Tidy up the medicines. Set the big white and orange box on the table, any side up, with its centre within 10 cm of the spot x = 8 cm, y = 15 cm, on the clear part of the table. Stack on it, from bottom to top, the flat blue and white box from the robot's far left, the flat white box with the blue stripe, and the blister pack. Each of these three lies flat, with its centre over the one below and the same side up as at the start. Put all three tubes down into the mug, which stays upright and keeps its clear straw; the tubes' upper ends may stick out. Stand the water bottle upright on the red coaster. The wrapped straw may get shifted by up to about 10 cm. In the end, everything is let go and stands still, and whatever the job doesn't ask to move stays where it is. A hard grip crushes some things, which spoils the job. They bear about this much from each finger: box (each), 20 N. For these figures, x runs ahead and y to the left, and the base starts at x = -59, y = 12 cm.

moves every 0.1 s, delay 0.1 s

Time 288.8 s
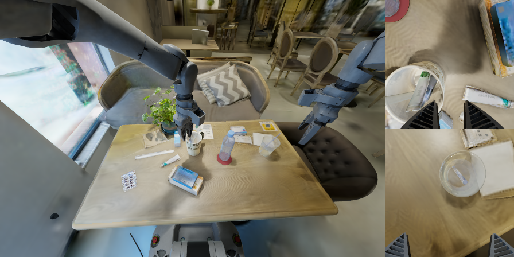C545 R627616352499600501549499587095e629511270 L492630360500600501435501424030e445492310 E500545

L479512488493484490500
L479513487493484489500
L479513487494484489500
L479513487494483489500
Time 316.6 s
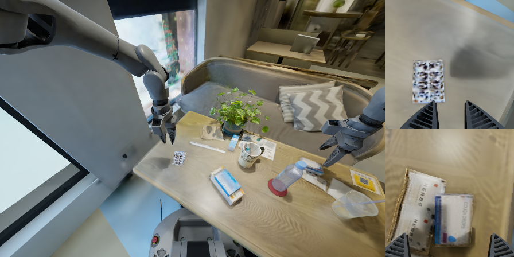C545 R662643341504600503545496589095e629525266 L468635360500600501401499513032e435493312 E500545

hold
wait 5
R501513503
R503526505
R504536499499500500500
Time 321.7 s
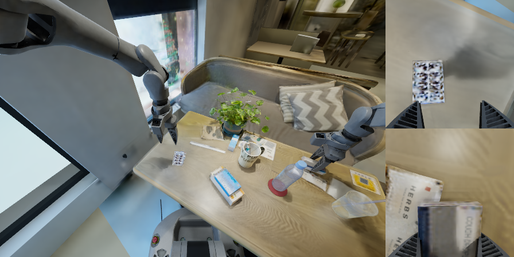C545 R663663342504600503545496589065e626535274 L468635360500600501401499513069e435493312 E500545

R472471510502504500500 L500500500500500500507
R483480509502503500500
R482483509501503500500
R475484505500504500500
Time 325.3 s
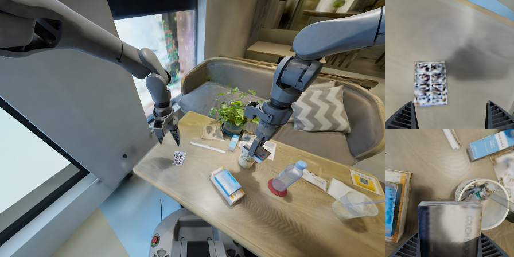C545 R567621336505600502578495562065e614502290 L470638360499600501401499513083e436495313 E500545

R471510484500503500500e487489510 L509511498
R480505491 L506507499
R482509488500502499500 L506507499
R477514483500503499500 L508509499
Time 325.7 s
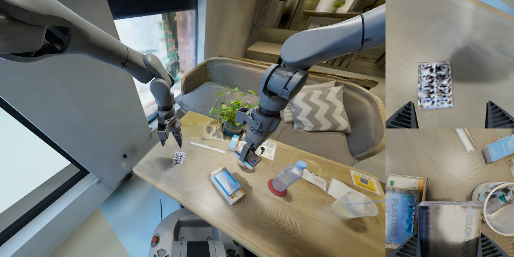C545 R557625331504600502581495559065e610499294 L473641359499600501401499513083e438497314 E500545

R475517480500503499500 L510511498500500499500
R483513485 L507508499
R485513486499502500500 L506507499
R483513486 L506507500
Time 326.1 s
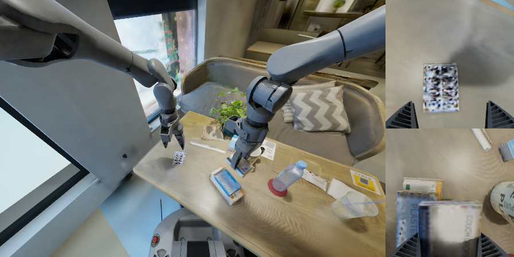C545 R549630325505600502583495555065e606499298 L476645358500600500401500513083e440500315 E500545

R483513486500502500500 L506507500
R486511488 L505506500
R491506492 L504504500
R493505493 L503503501
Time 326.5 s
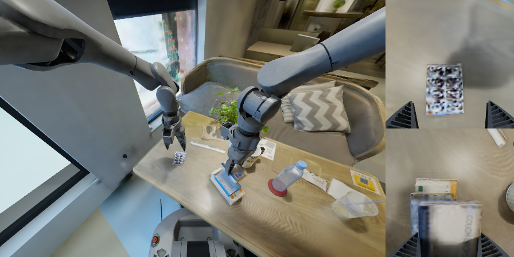C545 R543635321505600502585495553065e603501301 L478647358500600500401500513083e441501316 E500545

R493505494500501500500 L503503501
R493505493 L504503501
R494504494 L503503501
R495504495 L503502500
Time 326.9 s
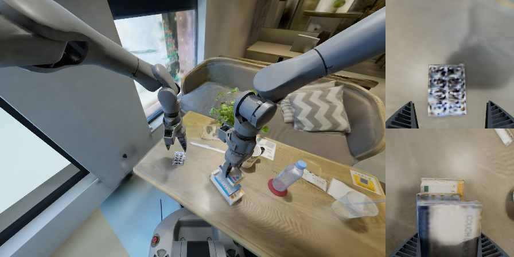C545 R541637319505600502586495552065e601502303 L478648358500600501401500514083e442502316 E500545

R495503495500501500500e493495503 L503502500
R495503495e492493503 L503502500
R497502497 L502502500
R498501497 L502501501
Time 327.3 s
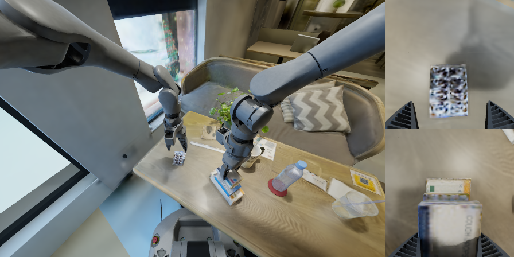C545 R539638318505600502586495551065e599502304 L479649358500600501401500514083e443503316 E500545

R499501497
R501500498
R501500498
R501500498
R501500498
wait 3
R501507500 L500515500
R501513500499501500500 L500528500500499501500
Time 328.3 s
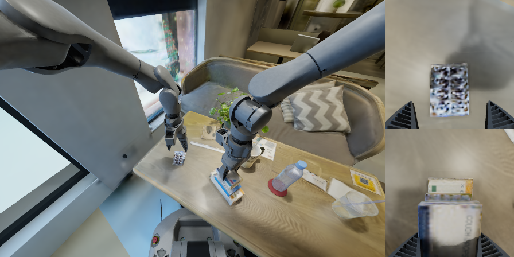C545 R538639317505600502586495551065e599502304 L480650358500600501401500513083e443504316 E500545

R501511501 L499526498
R500509502 L498523498
R500509503 L497521499
R500509502 L496520498500499500500
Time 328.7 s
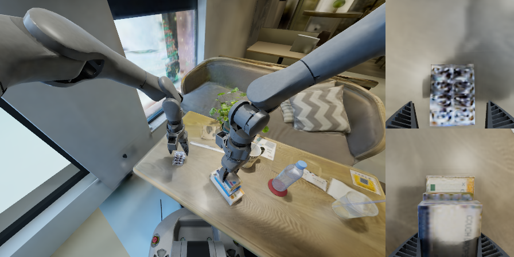C545 R539643317505600501586495550065e598504305 L481660358500600501401500512083e446511318 E500545

R500508502 L497517499e498514501
R499505502500501500500 L497512500
R499504502 L497509499
R499504502 L496508499
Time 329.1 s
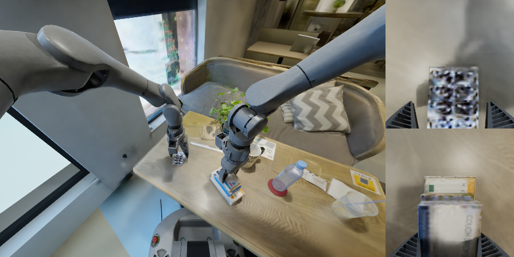C545 R539645317505600500587495550065e598506306 L481665358501600501401501511083e446515318 E500545

R500504502 L498507500
R500503502e497497501 L498507500
R500503502e497497501 L498506500
R499501504 L498506500
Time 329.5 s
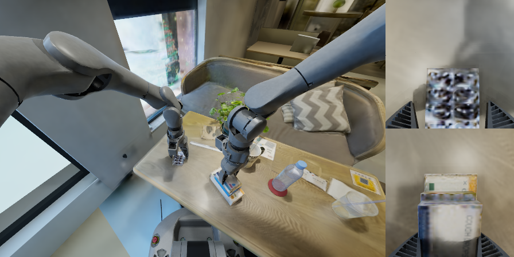C545 R539647317505600500587496549065e597507307 L480668358500600501401500511083e446518318 E500545

R499501504 L497506500
R499501504 L497505499
R500501503 L497503500
R500501503 L497501500
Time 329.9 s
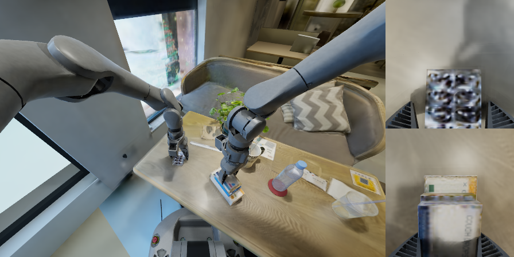C545 R539647317505600500587495549065e596506307 L481669358501600501401501511083e447519318 E500545

R500501502 L497501500
R500501502 L497501500
L497501500
L498500500
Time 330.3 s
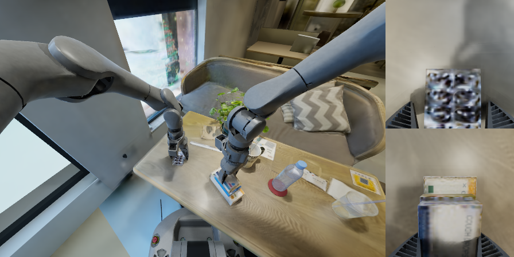C545 R539647317505600500587495549065e596507307 L480670358500600501401500511083e447519318 E500545

hold
hold
R500500500500501500518 L499500499500500501495
R500500500500501500518 L499500500500500501495
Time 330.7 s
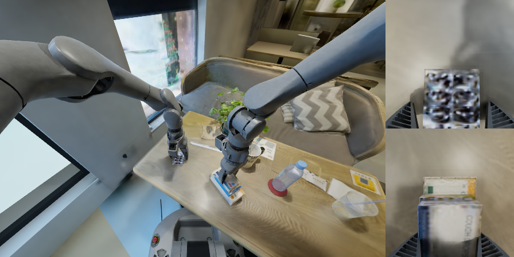C545 R539647318505600501587495549068e596507307 L480670358500600501401500511082e447519318 E500545

R500500500500500500510 L500500500500500500495
L500500500500500500495
L500500499500500500495
L500500499500500500495
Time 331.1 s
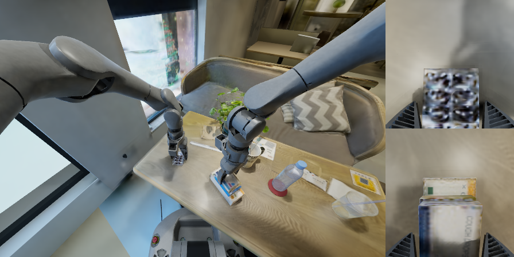C545 R538648318505600501587495549080e596507307 L480670358500600501401499512075e447519318 E500545

L500500500500500500495
L499500500500500500495
L499500500500500500495
L499499500500500500495
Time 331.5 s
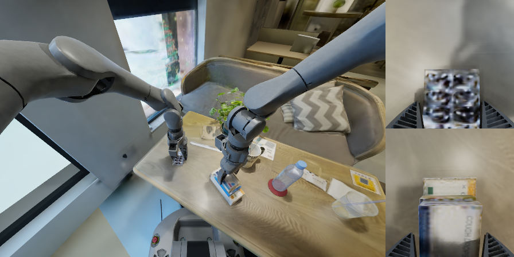C545 R538648318505600501587495549080e596507307 L480670358500600501401500512069e447519318 E500545

L500499500500500500495
L500497500500500500495
L500497500500500500495
L500497500500500500495
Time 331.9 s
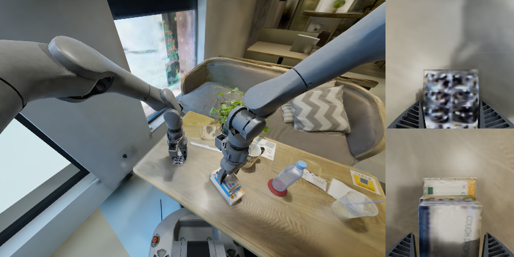C545 R538648318505600501587495549080e596507307 L480670358500600501401500511064e447519319 E500545

L501497500500500500495
L501497501500500500495
R501486500 L501484500500499500508
R501472500 L502471499
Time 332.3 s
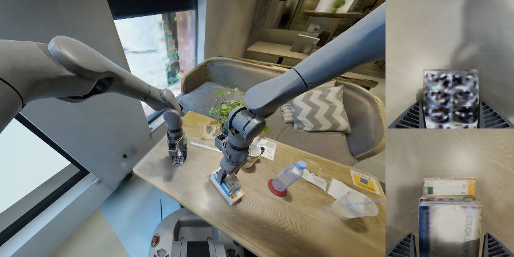C545 R539647318505600500587495549080e597506306 L480669357500600500401500511064e447518318 E500545

R510461510 L514462497501494500500
R519456519 L525458492502490500500
R525466523 L528466489502491500500
R526477524e519494482 L526475490502492500500e495484497
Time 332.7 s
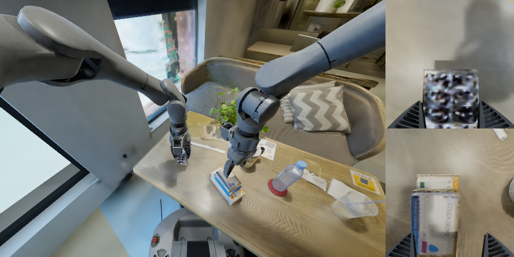C545 R545633321506600500587495550080e602498301 L486657352499600500400499502064e444509317 E500545

R527482523e518500485 L526479488502492500500e496488497
R516488514 L516487492501495499500
R517490515 L517487493501496499500
R524489519 L523483490501493500500
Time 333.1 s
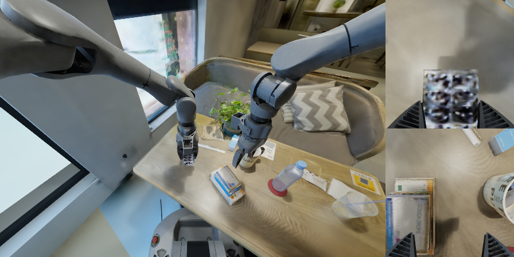C545 R554628328505600500587495550080e607497296 L494650347499600500400499493064e443504316 E500545

R528487522 L527481487501492500500
R517490514 L517487493501496500500
R518491514 L517488492501496500500
R524490518 L524484487501493500500
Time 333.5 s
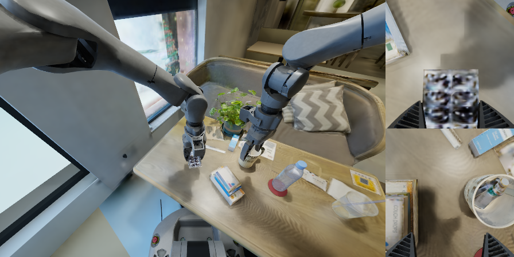C545 R562624334505600500587495549080e610497293 L502646342499600500401499485064e445501316 E500545

R528488522 L527482485501493500500
R516491515 L517488492501496500500
R516491515 L517490492501495500500
R522489519 L524487487501493500500
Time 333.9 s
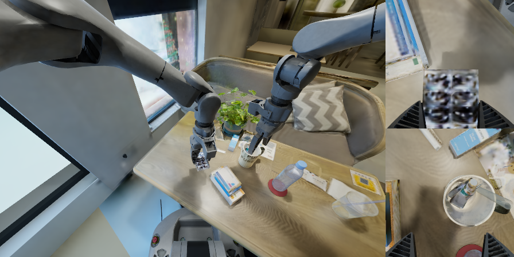C545 R573621341506600500587495549080e613499291 L511641336499600500403499475064e449499315 E500545

R527489521 L528486484501493500500
R516494512 L517491491501496500500e508499499
R516494512 L518493491501496500500e510501499
R522491517e496493502 L524494484500493500500
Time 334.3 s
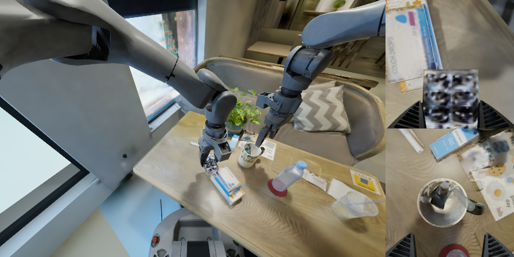C545 R582617348506600501587495549080e614500290 L520636331500600501406500467064e454497314 E500545

R527491519e495491502 L528495477500493501500
R515490518 L517498485500496501500
R513491515 L516499487500497500500
R517492514 L518499486500495500500
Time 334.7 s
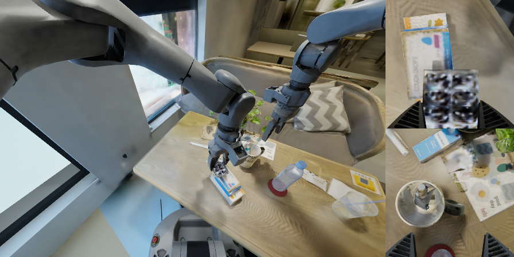C545 R591615354505600500587495549080e613498291 L529634325499600501408499460064e460498313 E500545

R516493513e492488503 L519500487500495500500
R512495510e491486503 L516501490499496500500
R506491514 L510500494
R504493511 L508500494500498500500
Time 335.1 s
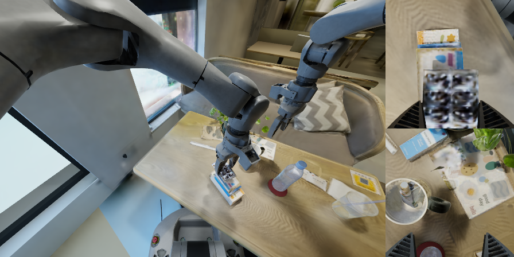C545 R597613357505600499587496549080e611496292 L535634321499600501411499455064e465499313 E500545

R506495508 L509500493
R506496507e494493502 L509501494500498499500
R504497506e494492502 L508501495
R501494509 L507501495500498500500
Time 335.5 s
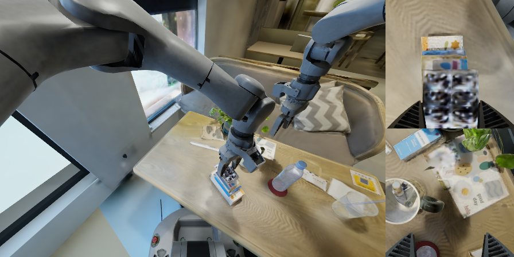C545 R600612359505600499587495549080e610494292 L537634319499600501412499453064e468500312 E500545

R502496507 L507500495
R503497506 L506500496499498499500
R503497506 L506500496
R502498505 L505500498
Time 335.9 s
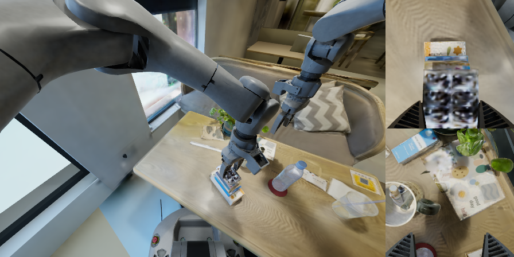C545 R601611361505600500587495549080e609494292 L539634317499600501412499452064e469500312 E500545

R501499503 L503500498
R500500501 L502500499
L503500499
L503500499
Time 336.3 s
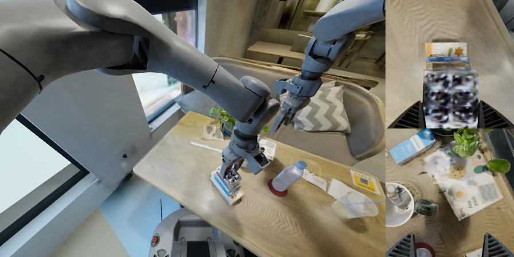C545 R602611361505600500587495549080e609493293 L539634317499600501413499451064e469500312 E500545

L502500499
hold
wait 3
L501508499501499500500
L502514499
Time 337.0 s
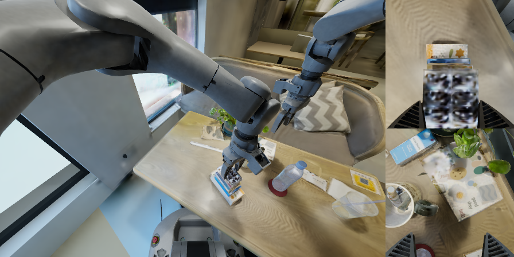C545 R602611362505600501587495549080e609493293 L540635317500600501413500450064e470501312 E500545

L500515498500499501500
L501512500
L500508500
L500507501
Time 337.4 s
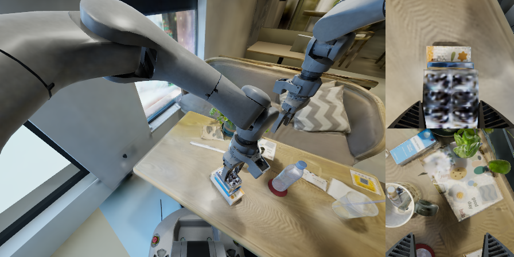C545 R602611362505600501587495549080e609493293 L541639316499600500414499449064e472504312 E500545

L499507502
L499507502
L500506502501499500500e498510503
L500506503e498511503
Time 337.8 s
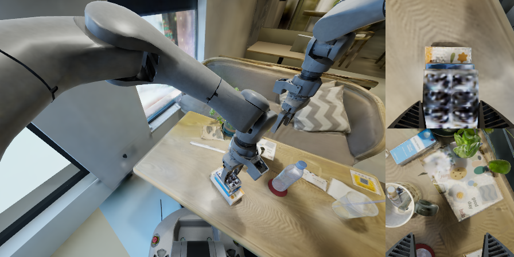C545 R602611362505600501587495549080e609493293 L541641316499600500414499449064e472506312 E500545

L499507500
L499505501
L498502502
L499501503
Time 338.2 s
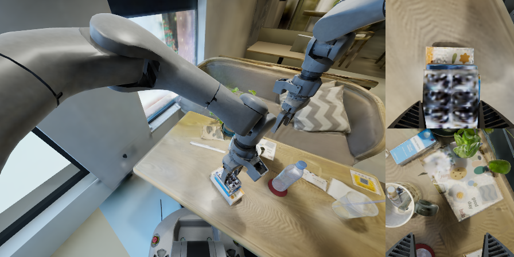C545 R602611362505600501587495549080e609493293 L541643316499600500415500448064e472509313 E500545

L499501503
L499501502
L499501502
hold
hold
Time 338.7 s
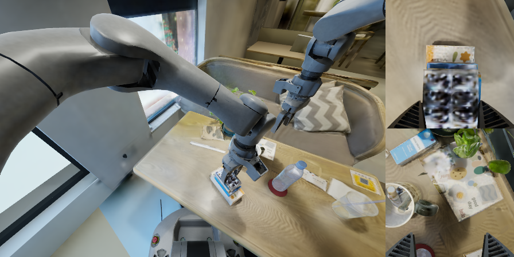C545 R602611362505600501587495549080e609493293 L541644316499600501415500448064e472509313 E500545

hold
hold
L499500500500500500518
L499500500500500500518
L500500500500500500510
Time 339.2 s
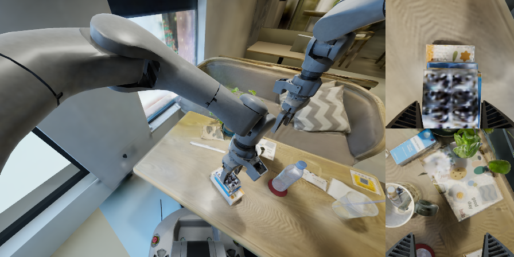C545 R602611362505600501587495549080e609493293 L541644316499600501415500448075e472509313 E500545

hold
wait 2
L500487500
L500474500
L497459504
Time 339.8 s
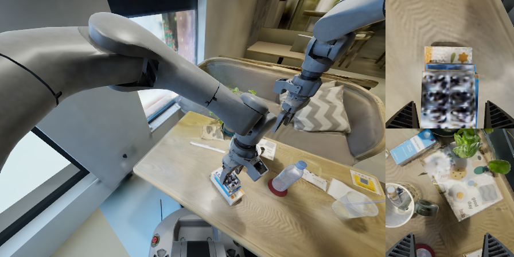C545 R602611362505600501587495549080e609493293 L541641315499600500414499449080e471507313 E500545

L493451506
L486453510
L480459512
L480467511
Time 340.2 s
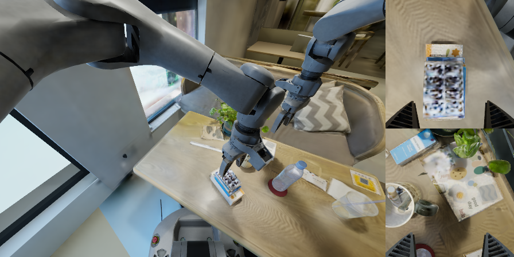C545 R602611362505600501587495549080e609493293 L537625317499600500414499449080e464497312 E500545

L482473510
L490483506
L497492503e499489495
L500496500e503492496
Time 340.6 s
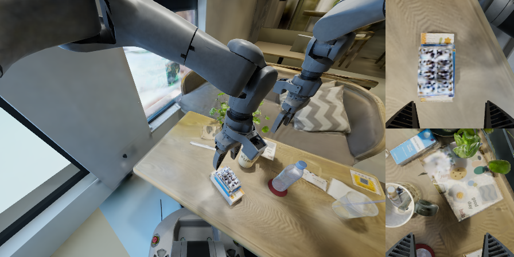C545 R602611362505600501587495549080e609493293 L531617319499600501414499448080e457491311 E500545

L501496502
L501496501
L501497501
L501498501
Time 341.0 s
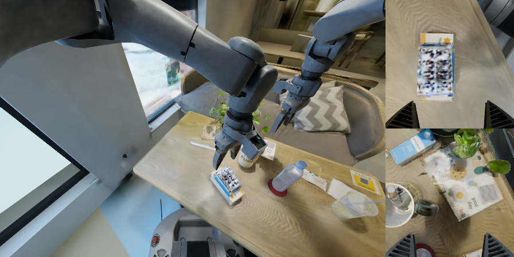C545 R602611362505600501587495549080e609493293 L531617319499600501414500448080e458489311 E500545

L501498501
hold
hold
hold
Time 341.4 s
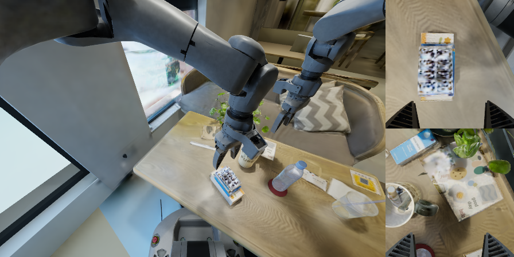C545 R602611362505600501587495549080e609493293 L531616319499600501414500448080e458489310 E500545

hold
hold
hold
hold
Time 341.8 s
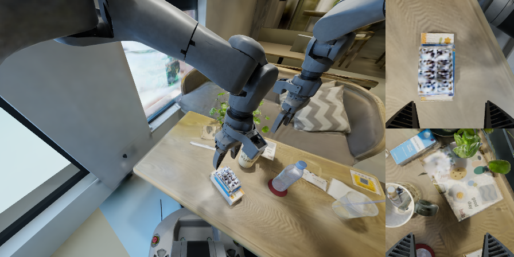C545 R602611362505600501587495549080e609493293 L531616319499600501414500448080e458489310 E500545

hold
hold
hold
hold
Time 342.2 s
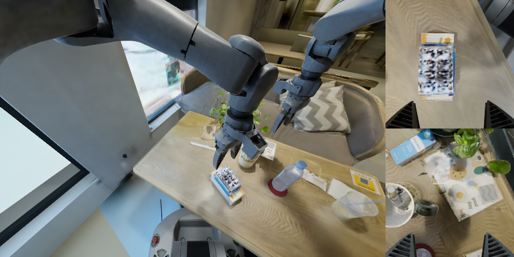C545 R602611362505600501587495549080e609493293 L531616320499600501414500448080e458489310 E500545

hold
hold
hold
hold
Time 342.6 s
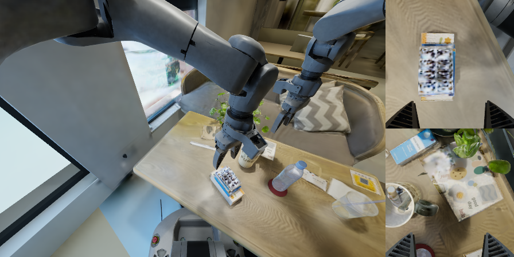C545 R602611362505600501587495549080e609493293 L531616320499600501414500448080e458489310 E500545

done
